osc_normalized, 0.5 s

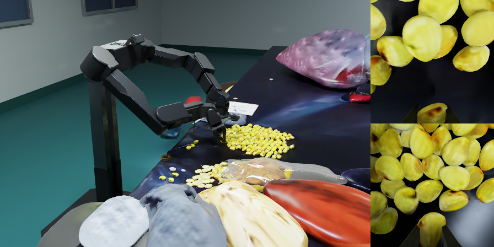R 498 123 36, 37 18 -91, 42 -91 -1, 16. L 430 271 32, -14 2 -99, -8 -100 0, 20. Camera 951 -1663 790, -32 88 -34, 94 35 0

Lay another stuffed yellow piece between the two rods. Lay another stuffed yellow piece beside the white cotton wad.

[-0.001, -0.004, -0.002, -0.002, 0.005, -0.002, 0.78, 0.002, 0.001, 0.003, 0.000, 0.003, 0.000, 0.70]
